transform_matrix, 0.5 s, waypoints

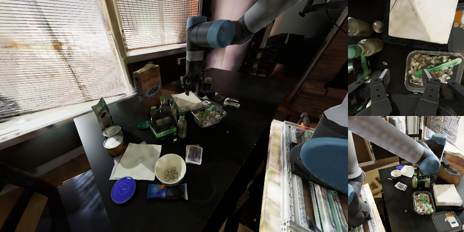R 517 -79 202, -1 0 -100, -46 -89 0, 54. Camera 248 432 463, 50 -63 -59, -80 -60 -4
matrix: 0.890 -0.455 -0.006 0.517 -0.455 -0.890 0.004 -0.079 -0.007 -0.001 -1.000 0.202; gripper: 0.054

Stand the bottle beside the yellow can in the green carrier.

matrix: 0.890 -0.455 -0.005 0.490 -0.455 -0.890 0.003 0.061 -0.005 0.000 -1.000 0.198; gripper: 0.048
